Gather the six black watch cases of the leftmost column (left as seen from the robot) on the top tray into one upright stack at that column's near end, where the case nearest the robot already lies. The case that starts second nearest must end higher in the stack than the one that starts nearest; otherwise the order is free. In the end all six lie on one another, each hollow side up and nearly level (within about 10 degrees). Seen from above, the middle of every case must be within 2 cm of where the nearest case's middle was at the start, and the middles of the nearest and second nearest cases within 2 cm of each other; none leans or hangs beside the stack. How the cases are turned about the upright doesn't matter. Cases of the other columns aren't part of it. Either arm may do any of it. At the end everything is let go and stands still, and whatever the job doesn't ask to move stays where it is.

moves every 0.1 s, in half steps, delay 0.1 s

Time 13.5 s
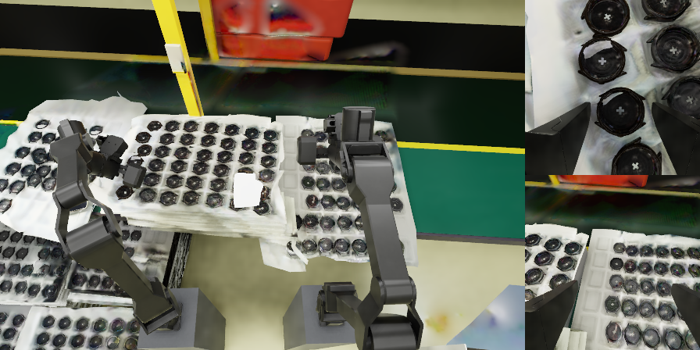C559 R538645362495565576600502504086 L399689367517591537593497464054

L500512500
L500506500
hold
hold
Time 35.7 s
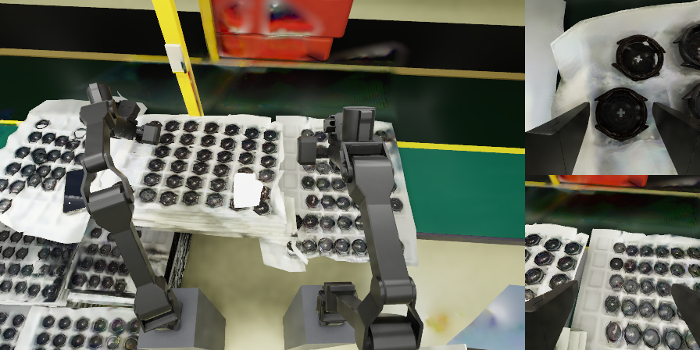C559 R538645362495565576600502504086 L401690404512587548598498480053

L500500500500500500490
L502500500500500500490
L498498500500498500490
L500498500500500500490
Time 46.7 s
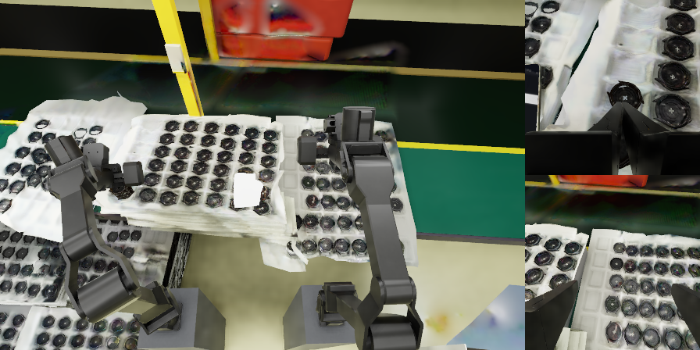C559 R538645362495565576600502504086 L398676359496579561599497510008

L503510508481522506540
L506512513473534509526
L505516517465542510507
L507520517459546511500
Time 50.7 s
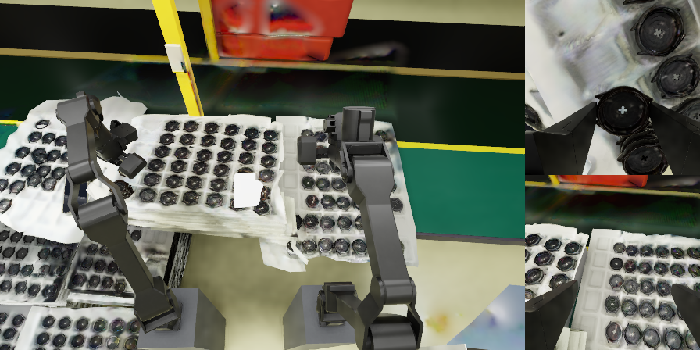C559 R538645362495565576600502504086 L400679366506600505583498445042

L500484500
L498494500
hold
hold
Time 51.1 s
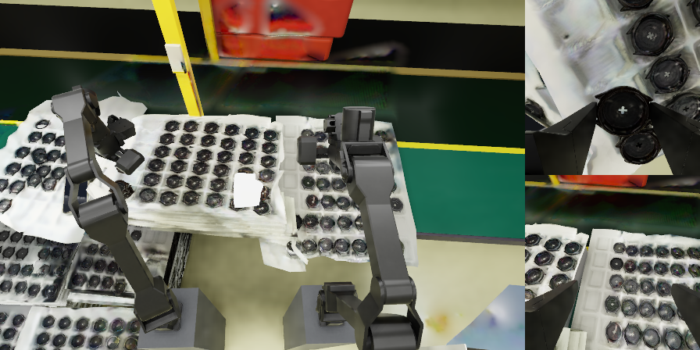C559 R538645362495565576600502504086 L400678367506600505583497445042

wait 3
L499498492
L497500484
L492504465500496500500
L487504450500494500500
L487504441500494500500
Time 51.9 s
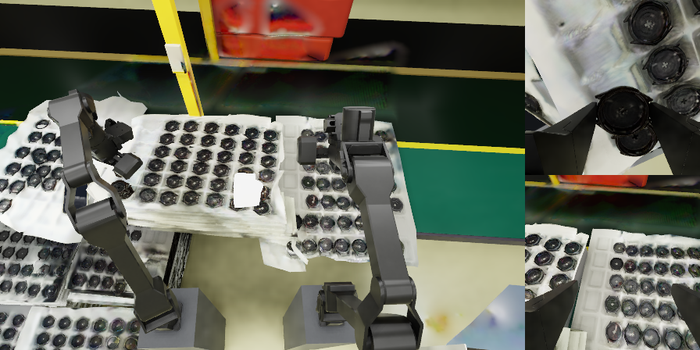C559 R538645362495565576600502504086 L398678360506600505585497447042

L487504441500496500500
L492506457
L495506472500498500500
L498508488
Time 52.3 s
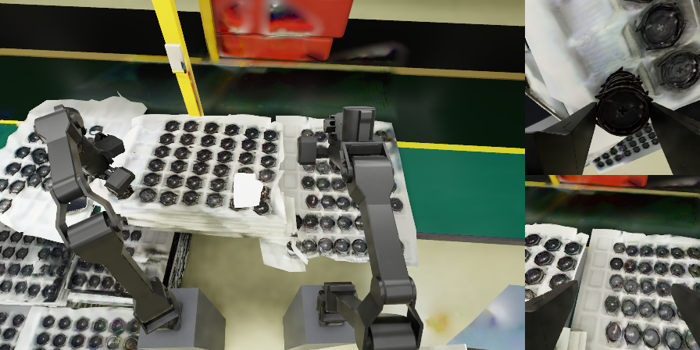C559 R538645362495565576600502504086 L396678352506600505586498449042

L499512496
L500514500
L502514500
L502508500
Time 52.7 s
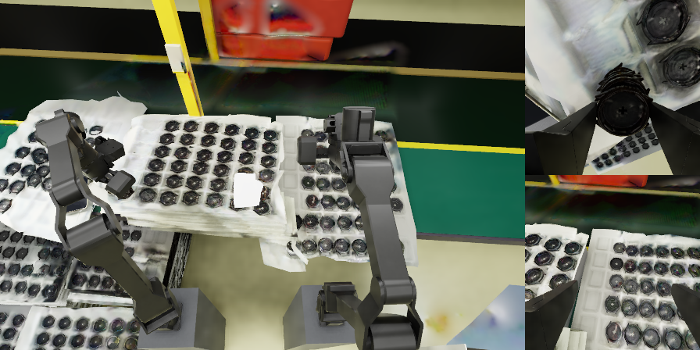C559 R538645362495565576600502504086 L396680351505600506586498450042

hold
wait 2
L502498502
L500492502
L501494504
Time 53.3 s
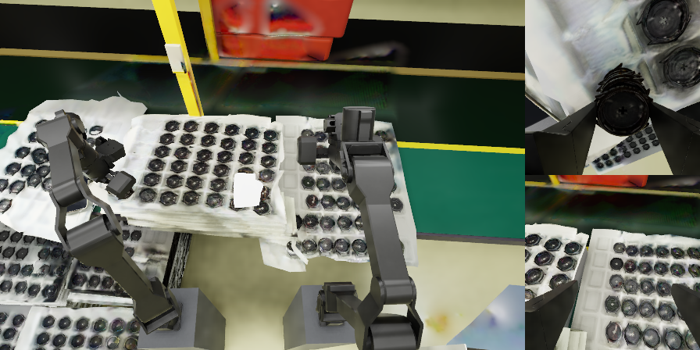C559 R538645362495565576600502504086 L396680351506600505586498449042

L503496506
L503500506
L501502504
L500502502
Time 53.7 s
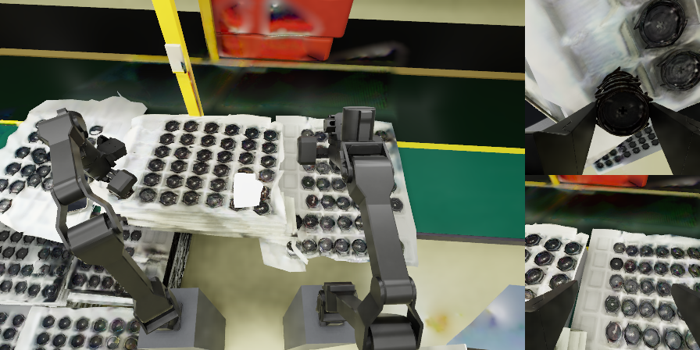C559 R538645362495565576600502504086 L397680352506600505586498449042

L500504500
hold
hold
hold
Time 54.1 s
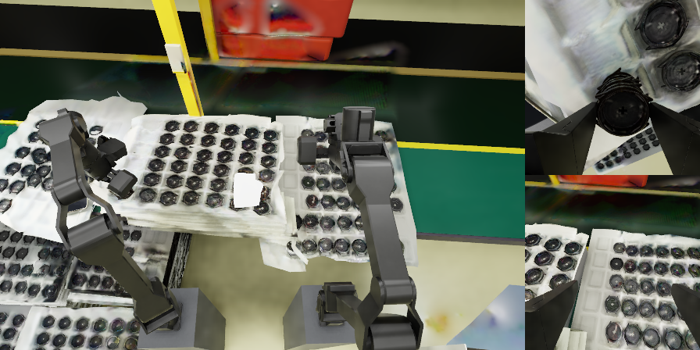C559 R538645362495565576600502504086 L397681352506600506586498449042

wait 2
L500500500500500500514
L498500500500500500513
L500500500500500500509
hold
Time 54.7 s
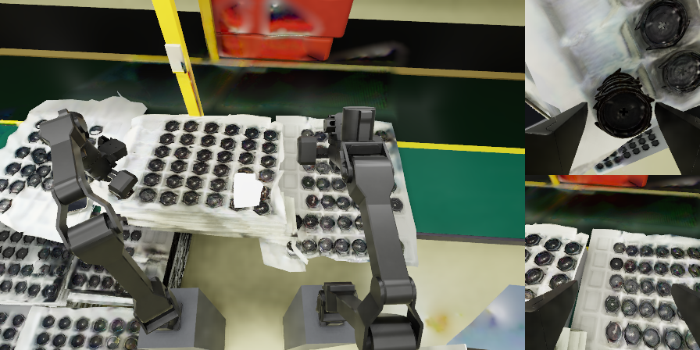C559 R538645362495565576600502504086 L397681352506600505586497449053

hold
hold
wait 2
L500490500
L500482500
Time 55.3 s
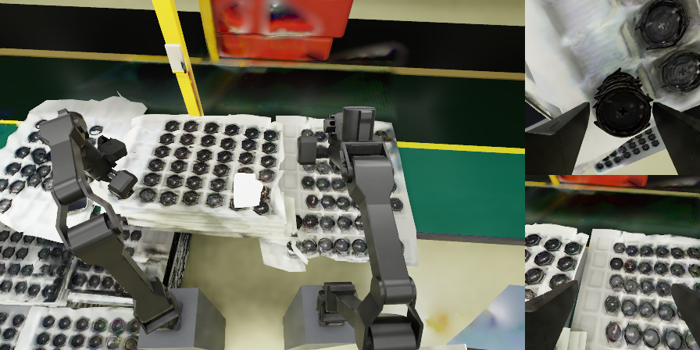C559 R538645362495565576600502504086 L397680352506600506586498449055

L500468500506494497500
L498458498511490494500
L495446497524482487500
L495434495534474484500
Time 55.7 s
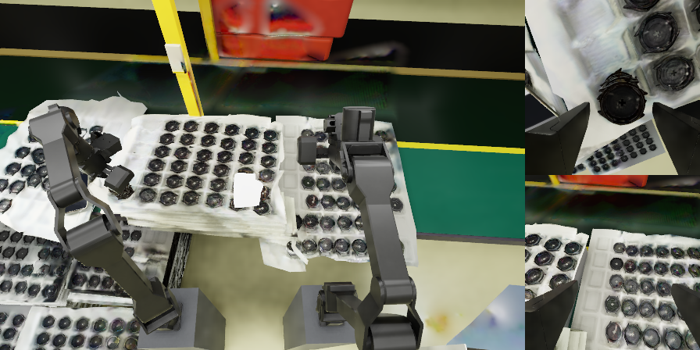C559 R538645362495565576600502504086 L396672352509599514589498455055

L497448494528478487500
L499466496519484491500
L502486498508494497500
L500496500
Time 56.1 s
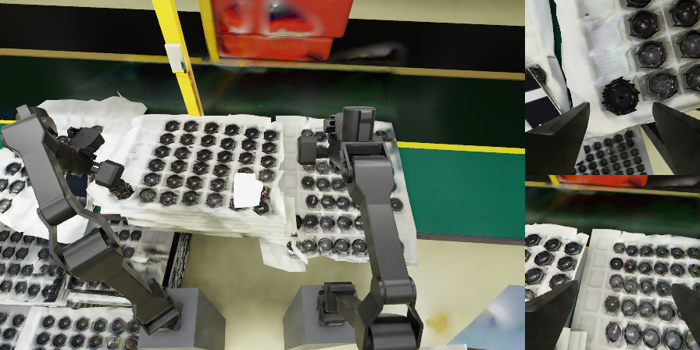C559 R538645362495565576600502504086 L396664351513595530594498466055

hold
hold
hold
hold
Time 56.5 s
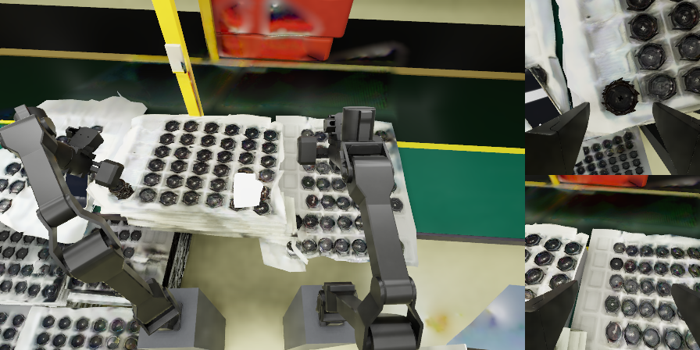C559 R538645362495565576600502504086 L396664351513595530594498466055

hold
hold
hold
hold
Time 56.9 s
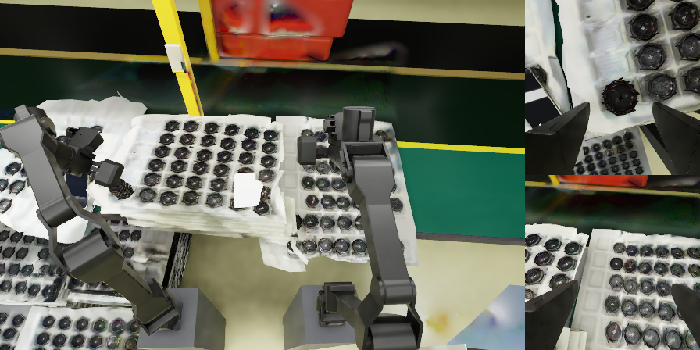C559 R538645362495565576600502504086 L396664351513595530594498466055

hold
hold
hold
hold
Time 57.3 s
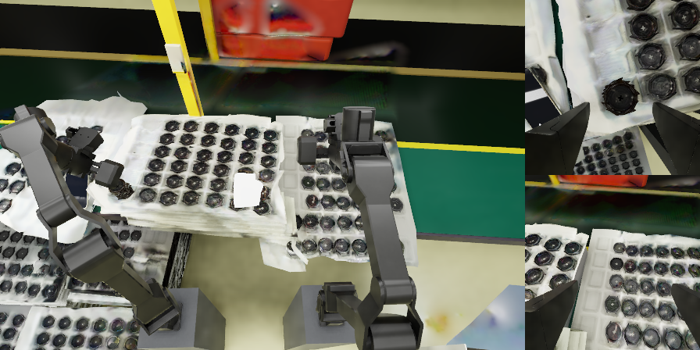C559 R538645362495565576600502504086 L396664351513595530594498466055

hold
hold
hold
hold
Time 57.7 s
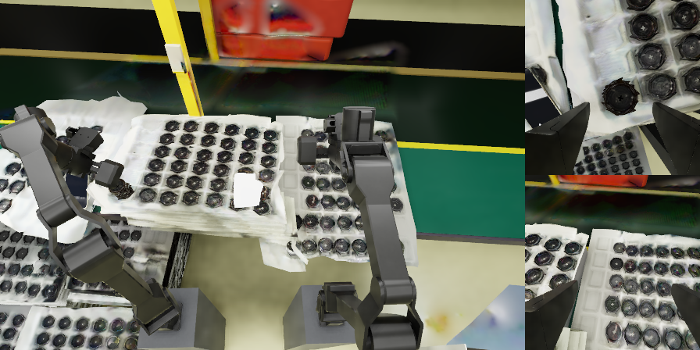C559 R538645362495565576600502504086 L396664351513595530594498466055

done
